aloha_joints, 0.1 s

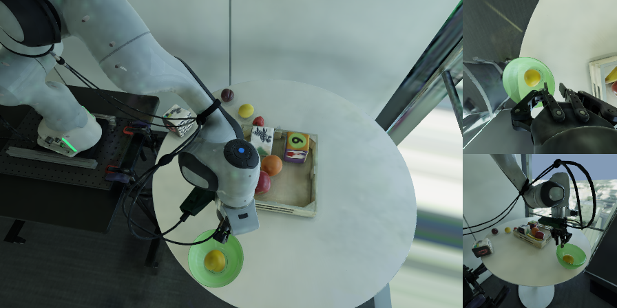R joints -2 36 -21 -105 1 139 -1, 596 -273 90, -6 -19 -98, 31 93 -20, 36. Camera 638 -479 874, -8 51 -86, 99 17 1
[-0.042, 0.621, -0.363, -1.829, 0.017, 2.429, -0.014, 0.41]

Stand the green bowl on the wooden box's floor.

[-0.058, 0.664, -0.349, -1.800, 0.035, 2.443, -0.013, 0.41]
